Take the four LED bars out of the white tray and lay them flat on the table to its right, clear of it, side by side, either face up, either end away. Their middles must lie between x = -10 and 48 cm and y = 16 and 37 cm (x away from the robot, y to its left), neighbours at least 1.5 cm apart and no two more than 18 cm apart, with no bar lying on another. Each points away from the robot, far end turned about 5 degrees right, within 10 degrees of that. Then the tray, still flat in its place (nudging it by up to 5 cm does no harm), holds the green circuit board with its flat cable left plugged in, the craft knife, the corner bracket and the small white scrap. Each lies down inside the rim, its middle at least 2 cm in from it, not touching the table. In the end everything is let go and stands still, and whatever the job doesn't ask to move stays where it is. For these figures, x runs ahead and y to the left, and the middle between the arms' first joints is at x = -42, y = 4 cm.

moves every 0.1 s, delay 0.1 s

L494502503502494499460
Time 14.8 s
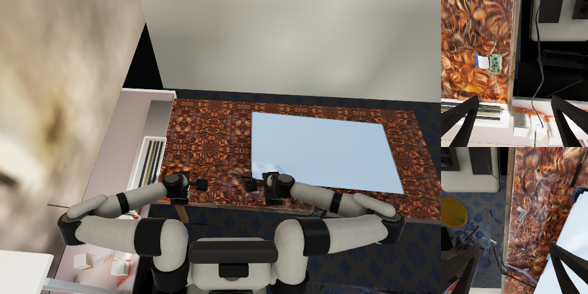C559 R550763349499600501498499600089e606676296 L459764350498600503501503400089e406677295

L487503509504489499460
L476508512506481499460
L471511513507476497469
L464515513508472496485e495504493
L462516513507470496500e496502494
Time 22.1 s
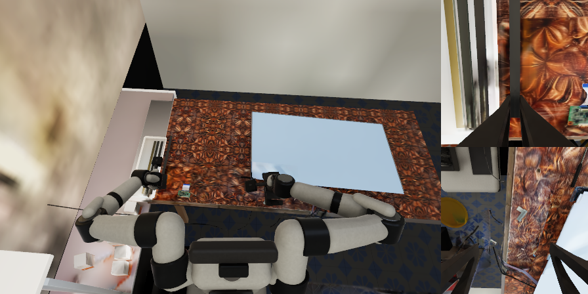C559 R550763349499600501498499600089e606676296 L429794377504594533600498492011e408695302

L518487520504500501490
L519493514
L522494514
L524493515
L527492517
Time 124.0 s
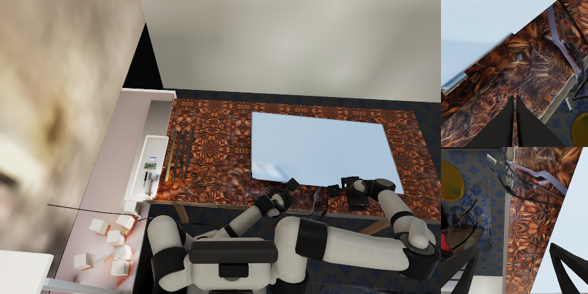C559 R629764343500600500499500600089e607660274 L573789358555572543563497423003e481753291

L436504503495490503500e475512474
L438504501495491502500e479510472
L439505499495491502500
L439505500495490503500
L439503502495490502500
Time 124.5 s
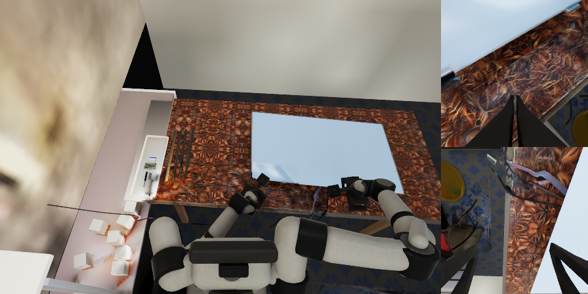C559 R629764343500600500499500600089e607660274 L541789362544577547577496436003e468758281

L441502503496491501500
L441503504496491501500
L442504504496491501500
L442503505496491501500
L442503505496491501500
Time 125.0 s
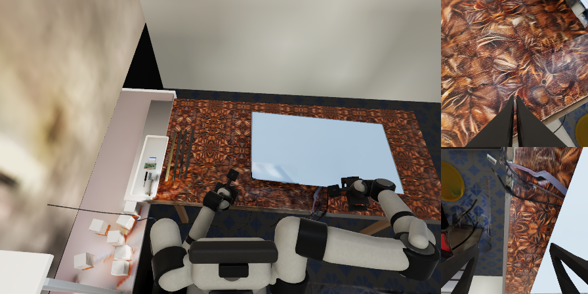C559 R629764343500600500499500600089e607660274 L509789365532581549587495452003e458759274

L442502506497490501500
L443502507498490501500
L444502506498491501500
L443502506498491501500
L443501507498490501500
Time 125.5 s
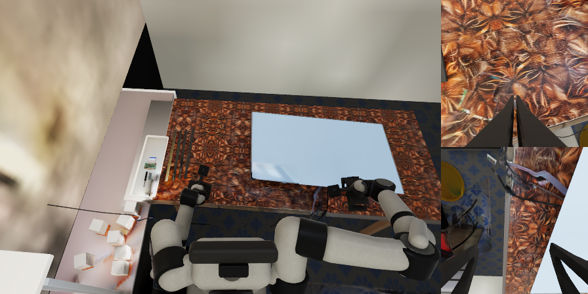C559 R629764343500600500499500600089e607660274 L478789370520583551595496469003e450759272

L444502507498490500500
L444501508499491500500
L442502508499490501500
L443502509500490501500
L443499512501490500500e484494508
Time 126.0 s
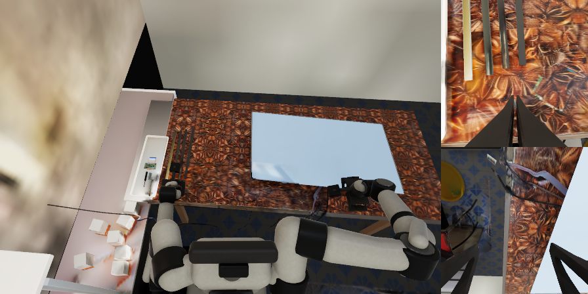C559 R629764343500600500499500600089e607660274 L447790373508585552599498489003e445758272

L444499512501491500500e483493509
L442498512502491502500
L453500511502493501500
L462504508501494501500
L475508507501496500500
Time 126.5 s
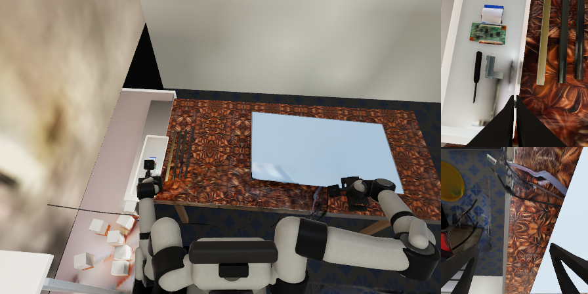C559 R629764343500600500499500600089e607660274 L420791377499585553600499505003e439755276

L482512506502497500500
L489513503
L494513502
L498511501
L498510501
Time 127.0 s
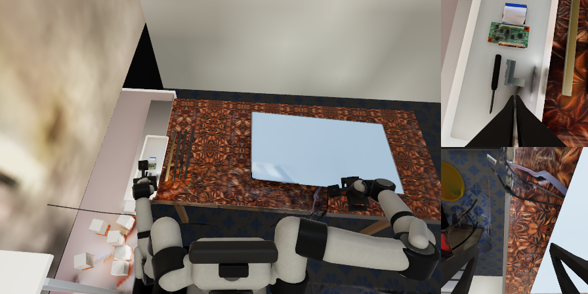C559 R629764343500600500499500600089e607660274 L414796379496584554600499509003e439755277

L499508501
L500508500
L499505500500500500512
L500503500500500500512e496499499
L499502500500500500508
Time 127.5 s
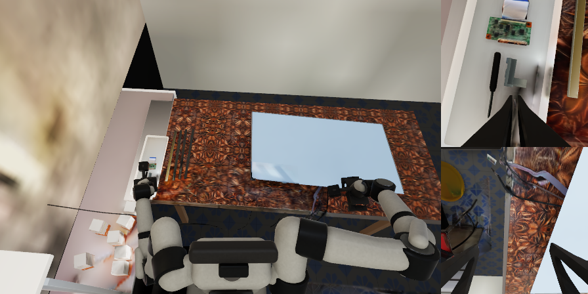C559 R629764343500600500499500600089e607660274 L414799380496584554600499509010e439755277

hold
L498501500
L498500501
hold
hold
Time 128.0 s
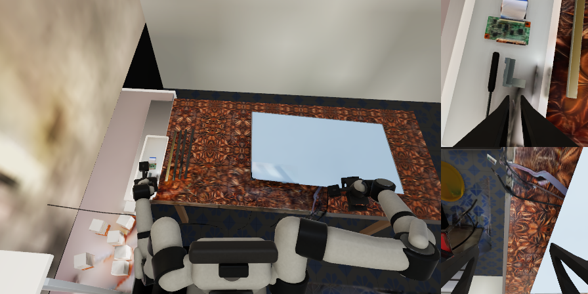C559 R629764343500600500499500600089e607660274 L414799380497584554600498509014e439755277

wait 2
L499492500
L500483500
L503473499
L505467498
L508465499
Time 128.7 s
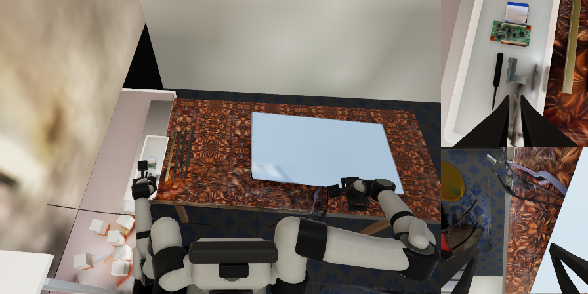C559 R629764343500600500499500600089e607660274 L414793378495584553600500509014e438754277

L510466499
L510473497
L509477498
L507483498
L507485499
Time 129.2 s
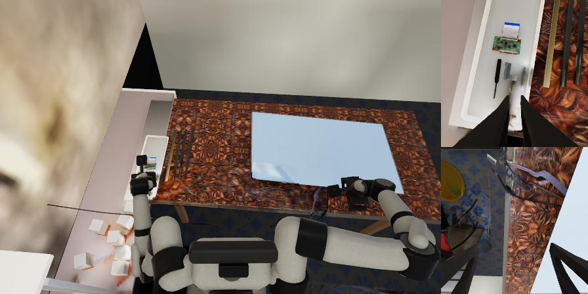C559 R629764343500600500499500600089e607660274 L417780377495584554600500509014e436753279

L506488498
L504489498
L502493498
L500497499
hold
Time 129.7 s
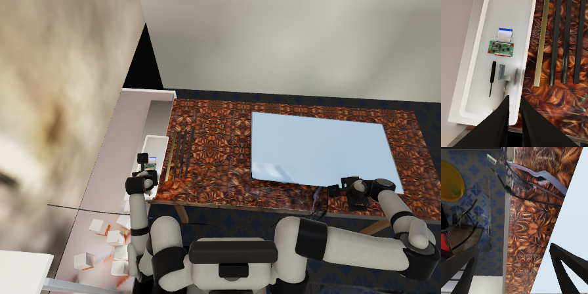C559 R629764343500600500499500600089e607660274 L419775377497584555600498508014e434752279

hold
hold
hold
hold
hold
hold
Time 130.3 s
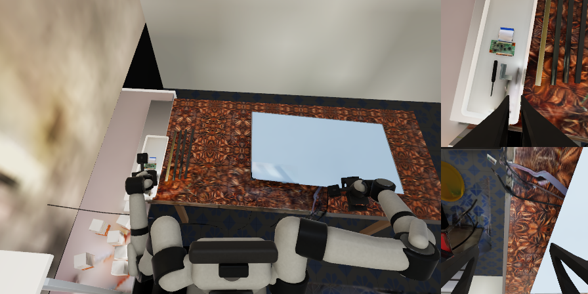C559 R629764343500600500499500600089e607660274 L419775377497584554600499508014e434752279

hold
hold
hold
hold
hold
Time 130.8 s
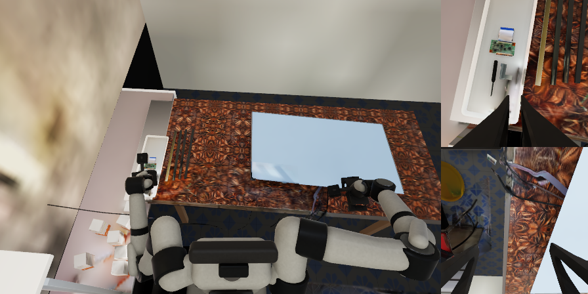C559 R629764343500600500499500600089e607660274 L419775377497584554600499508014e434752279

hold
hold
hold
hold
hold
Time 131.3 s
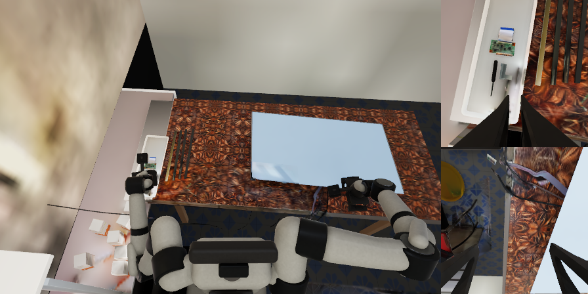C559 R629764343500600500499500600089e607660274 L419775377497584554600499508014e434752279

done
